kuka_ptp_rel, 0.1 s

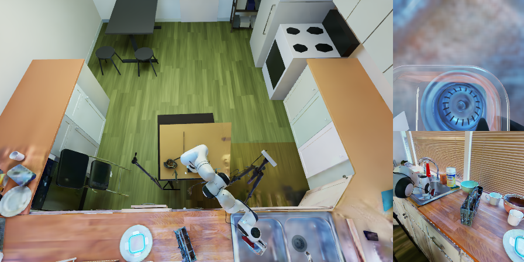R joints 24 61 12 -71 -17 143 134, 667 446 -125, 17 15 -97, -72 -65 -23, 9. Camera 576 -22 1701, -48 3 -88, 7 100 0

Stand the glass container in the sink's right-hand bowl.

GRIP(0.0)
